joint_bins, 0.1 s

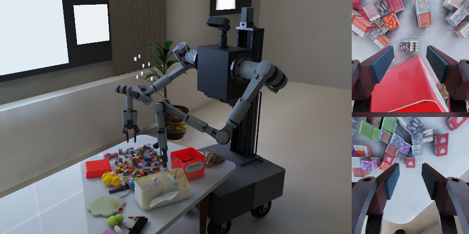R joints 146 -74 -126 -78 43 117 -20, 498 -239 72, 0 0 -100, 80 -60 0, 37. L joints -123 -97 144 -86 -27 115 -25, 471 106 59, -8 5 -100, -58 -81 1, 53. Camera 1330 1483 915, -52 -78 -34, -83 56 0

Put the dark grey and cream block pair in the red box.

128 128 128 128 128 128 128 123 130 129 129 129 129 126 129 178
